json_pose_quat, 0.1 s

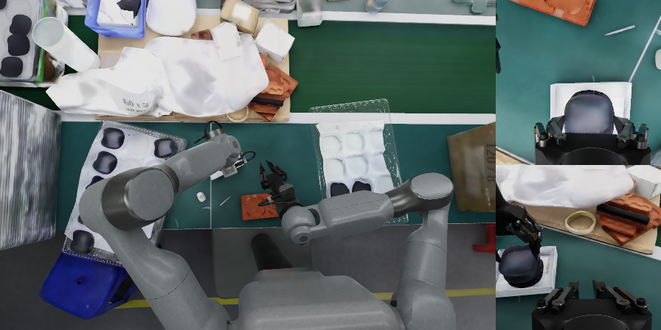R 404 38 107, 64 23 -73, 33 -94 0, 23. L 429 186 71, 0 -1 -100, -38 92 0, 76. Camera 322 153 1128, 8 -6 -100, -5 -100 5
{"right": {"position": [0.404, 0.038, 0.107], "rotation": [0.061, -0.917, -0.158, -0.360], "gripper": 0.023}, "left": {"position": [0.429, 0.186, 0.071], "rotation": [0.001, 0.194, -0.981, 0.002], "gripper": 0.076}}

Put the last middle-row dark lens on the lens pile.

{"right": {"rotation": [0.061, -0.917, -0.157, -0.360]}, "left": {"position": [0.429, 0.187, 0.051], "rotation": [0.000, 0.195, -0.981, 0.001], "gripper": 0.063}}
